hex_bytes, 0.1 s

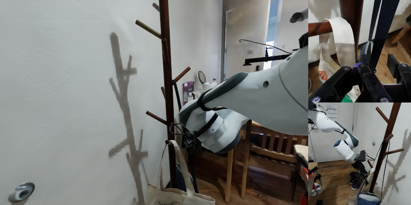R 143 378 588, -33 71 62, 86 -5 52, 37. Camera 502, -2 24 97, 100 10 0

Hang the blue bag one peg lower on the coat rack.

80480481C800800800955
